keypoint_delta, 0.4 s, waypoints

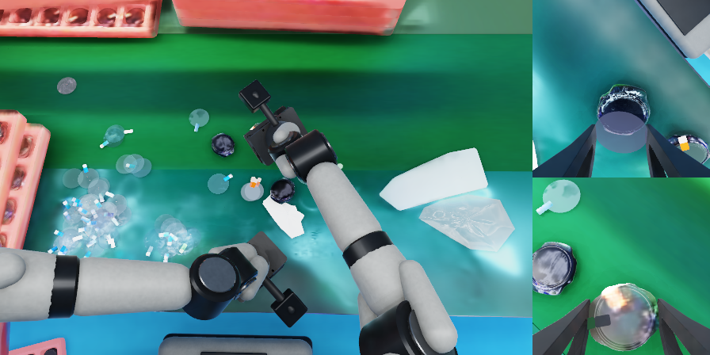R -25 754 357, -40 79 48, 77 0 64, 52. L -36 753 79, 1 100 2, -74 2 -68, 39. Camera 794, -2 95 32, 100 2 0

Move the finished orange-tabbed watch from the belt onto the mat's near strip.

R500501500509500506493499493 L499499499502499499494501493
